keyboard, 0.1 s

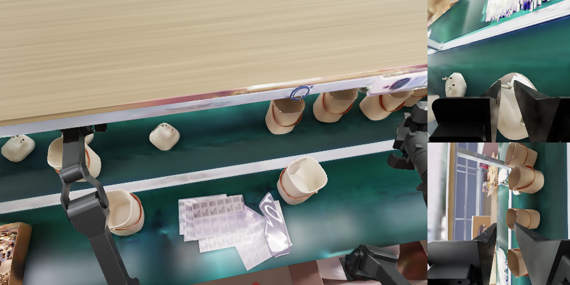R 490 529 346, 22 34 91, 9 93 -37, 25. L -503 749 478, -58 71 41, 82 51 27, 15. Camera 822, 0 88 47, 100 0 0

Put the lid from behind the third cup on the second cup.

R> x1 L> a1 r1 x15
